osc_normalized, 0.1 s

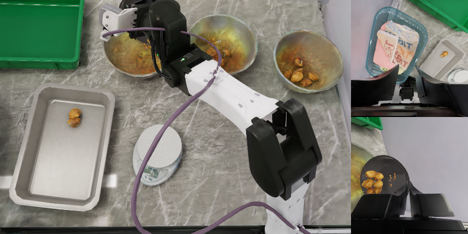R 548 -7 224, 87 43 -22, 28 -10 95, 4. L 244 415 219, 45 20 -87, 41 -91 1, 46. Camera 3 -10 848, 37 -8 -93, -2 -100 8

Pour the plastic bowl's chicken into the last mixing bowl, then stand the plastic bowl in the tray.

[-0.061, 0.028, -0.019, -0.035, -0.112, 0.046, 1.00, 0.000, 0.000, 0.000, 0.000, 0.000, 0.000, -0.12]
